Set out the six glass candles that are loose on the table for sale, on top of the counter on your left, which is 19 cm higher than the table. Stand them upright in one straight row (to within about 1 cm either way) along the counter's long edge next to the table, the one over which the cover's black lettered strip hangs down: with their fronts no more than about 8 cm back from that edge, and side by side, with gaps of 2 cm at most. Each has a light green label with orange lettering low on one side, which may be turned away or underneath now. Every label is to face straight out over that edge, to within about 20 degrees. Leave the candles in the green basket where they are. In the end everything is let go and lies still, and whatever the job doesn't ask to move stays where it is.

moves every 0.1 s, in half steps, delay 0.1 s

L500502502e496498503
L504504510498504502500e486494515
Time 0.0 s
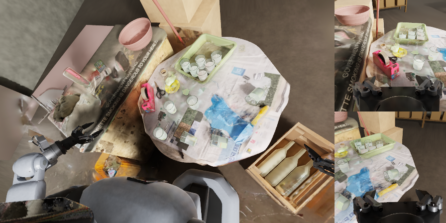C557 R562643275485557580598501518090e531612138 L344637317547556568582500443090e321608175

L508510521497508505500e471486531
L511516530495512505500e458478548
L513524538491516508500e448472564
L518530548490518510500e444468583
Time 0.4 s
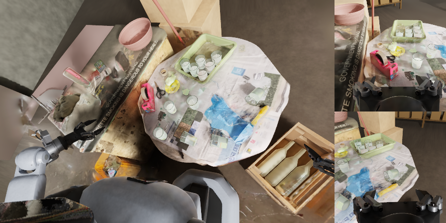C557 R562643275485557580598501518090e531612138 L347639321549559564578502438090e315605182

L528534554490522510500e442464597
L535542559488524512500e445460613
L542548564488526514500e449458629
L552552566488528514500e460458641
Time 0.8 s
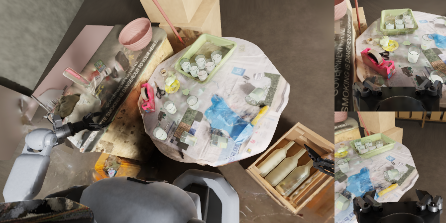C557 R562643275485557580598501518090e531612138 L354646333554567551567503426090e304598203

L562560566487528517500e472460651
L570564565487530519500e486462661
L581568559487532519500e502464664
L587572556487532519500e519470663
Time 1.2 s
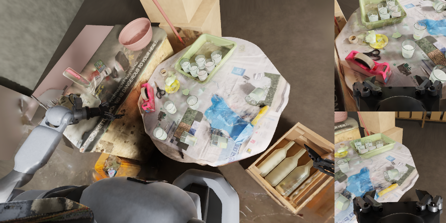C557 R562643275485557580598501518090e531612138 L368657346554578533549503413090e299590234

L592572551489530518500e534478660
L597570542491530518500e549482650
L598570536493530517500e561486642
L601566531495530515500e570492630
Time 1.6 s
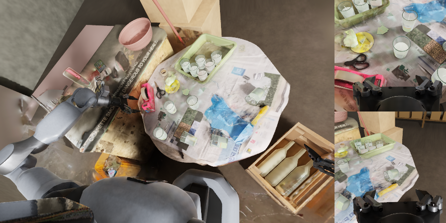C557 R562643275485557580598501518090e531612138 L389672355549586515528501404090e307586266

L596568518495528515500e575498617
L589562511497524515500e576502598
L582556506498522513500e574504585
L571548502498520511500e567506567
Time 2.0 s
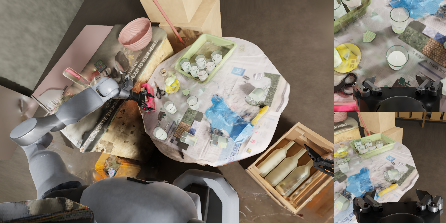C557 R562643275485557580598501518090e531612138 L409684359542591504508501400090e321585288

L559540500497516509500e558506553
L542528499499510506500e543504537
L522518498499506504500e524504520
L508510499e510502508
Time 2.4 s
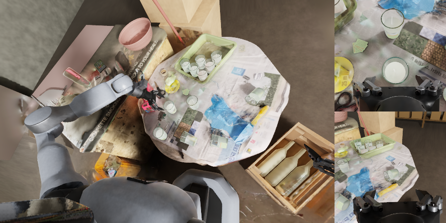C557 R562643275485557580598501518090e531612138 L420690358537593499498500400090e331585298

L500504502
L500502502
hold
hold
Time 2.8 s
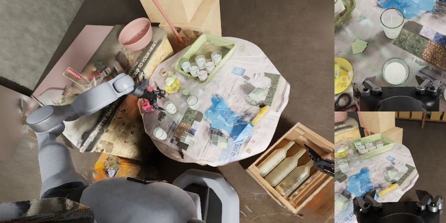C557 R562643275485557580598501518090e531612138 L421691359536593499498500400090e333586299

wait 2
L508526497
L518550497
L519558493
L515548495
L512538498e520500513
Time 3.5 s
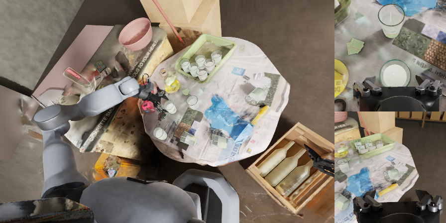C557 R562643275485557580598501518090e531612138 L424699358536593499497500400090e336589301

L506522499e516488511
L500516502502500502494
L505514507502500500494
L508514499
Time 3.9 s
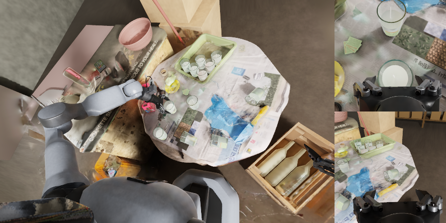C557 R562643275485557580598501518090e531612138 L425704358536593499498500400087e339589303

L502508498500500500462
L500502500500500500463e505488503
L500500500500500500473e505488503
L498502498500500500479
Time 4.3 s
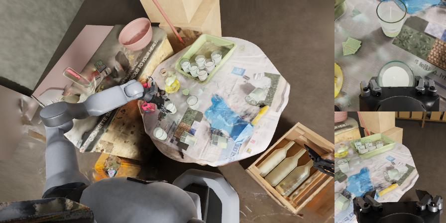C557 R562643275485557580598501518090e531612138 L426706358537593499498500400070e340590304

L498502498500500500479
L498500500500500500479
L500486500
L498470500
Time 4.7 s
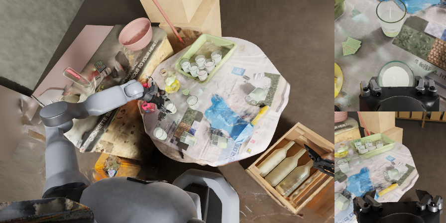C557 R562643275485557580598501518090e531612138 L426706358537593499497500400070e340589304

L500472502
L505482507
L505492503
L505492503
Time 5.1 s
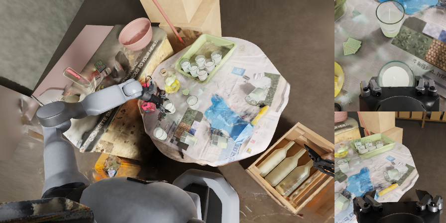C557 R562643275485557580598501518090e531612138 L425703357536593499497500400070e339587304

L505492503
L505492503
L503494504
L503496504
L503498504
hold
L501498504502502502490e502496502
L500498510509508506490e509486505
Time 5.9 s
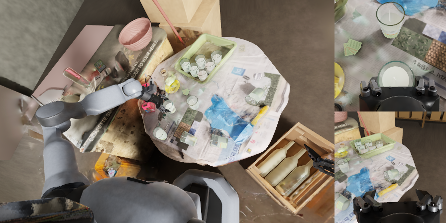C557 R562643275485557580598501518090e531612138 L426702358537593499497500400070e339587304

L499496518519516513490e518472509
L498492525527524518490e524458512
L496482535536530520490e533442513
L493472542543538525490e539426512
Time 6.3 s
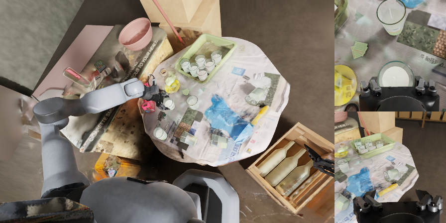C557 R562643275485557580598501518090e531612138 L425701363528595511485516402070e343580305

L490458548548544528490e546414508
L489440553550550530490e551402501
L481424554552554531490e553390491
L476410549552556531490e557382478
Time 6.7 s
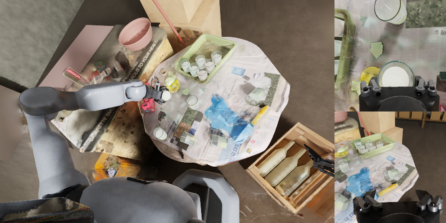C557 R562643275485557580598501518090e531612138 L424690374518591538450541424069e352563306

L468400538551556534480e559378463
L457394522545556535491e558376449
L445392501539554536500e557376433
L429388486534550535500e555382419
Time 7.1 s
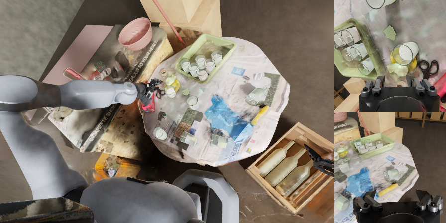C557 R562643275485557580598501518090e531612138 L420669382521576561417547470048e364540299

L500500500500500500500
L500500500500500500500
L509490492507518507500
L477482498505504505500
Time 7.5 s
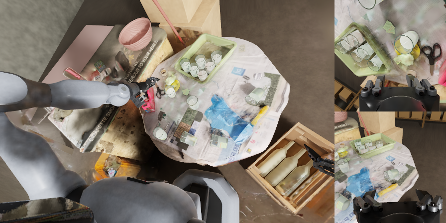C557 R562643275485557580598501518090e531612138 L418661381524572565411543486048e370530294

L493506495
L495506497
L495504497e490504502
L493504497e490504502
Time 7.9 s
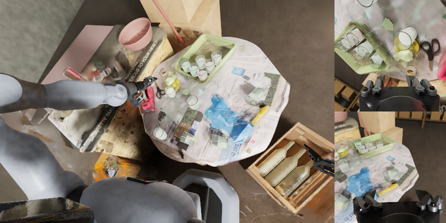C557 R562643275485557580598501518090e531612138 L416659381524571566410542488048e369528292

L498504498
hold
hold
L502518502489488498540
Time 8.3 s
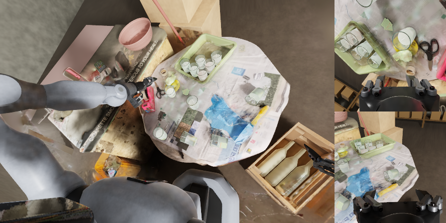C557 R562643275485557580598501518090e531612138 L416659381524571566410542487048e369529292

L505532503481474493540
L514532508480472489532
L516532507480472489513
L514534508480470489500
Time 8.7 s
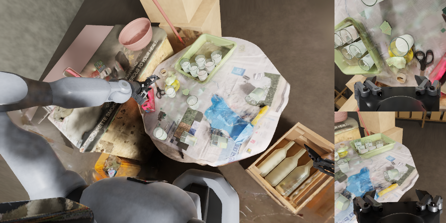C557 R562643275485557580598501518090e531612138 L416666381516579560416543466088e369532295

L514532510480470489500e494536525
L514534510478472490500e492538526
L512532510480470487500
L512532510480470489500
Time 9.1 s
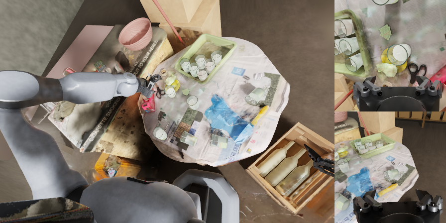C557 R562643275485557580598501518090e531612138 L419673382510587549430541442089e369539300

L510532510480470489500
L511532514480470489500
L510534512480470489500
L510534512480470489500
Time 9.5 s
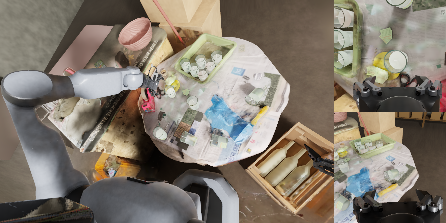C557 R562643275485557580598501518090e531612138 L420680383507593536448535422089e371546305

L510534510478468490500
L506518511489482496500
L506514513491486495500
L507518505487482494500e496536513
